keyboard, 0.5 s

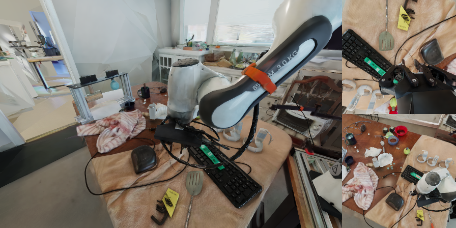R 17 397 382, -5 99 9, -97 -7 21, 34. Camera 522, -1 51 86, 100 1 0

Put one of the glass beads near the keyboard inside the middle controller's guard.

> a20 f2 w142 k2 q5 l1
